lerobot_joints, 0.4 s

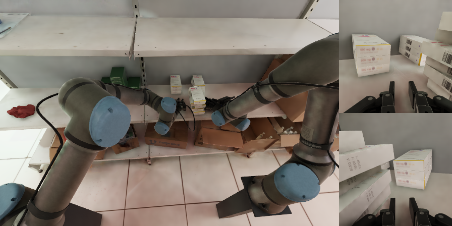R joints -64 -119 -128 -125 -93 185, 588 -325 21, 86 46 -20, 45 -89 -11, 25. L joints -133 -142 -78 -154 -105 170, 588 -158 19, 86 -46 -21, -45 -89 10, 25. Camera -111 -4 748, 63 -8 -77, -7 -100 4
{"right_j1.pos": -64.4, "right_j2.pos": -119.4, "right_j3.pos": -128.4, "right_j4.pos": -124.9, "right_j5.pos": -93.4, "right_j6.pos": 185.3, "right_grip.pos": 28, "left_j1.pos": -132.9, "left_j2.pos": -141.8, "left_j3.pos": -78.3, "left_j4.pos": -153.5, "left_j5.pos": -104.8, "left_j6.pos": 170.3, "left_grip.pos": 28}

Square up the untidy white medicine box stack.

{"right_j1.pos": -61.0, "right_j2.pos": -119.7, "right_j3.pos": -128.0, "right_j4.pos": -125.0, "right_j5.pos": -90.1, "right_j6.pos": 186.0, "right_grip.pos": 29, "left_j1.pos": -132.8, "left_j2.pos": -141.7, "left_j3.pos": -78.6, "left_j4.pos": -153.3, "left_j5.pos": -104.7, "left_j6.pos": 170.4, "left_grip.pos": 29}
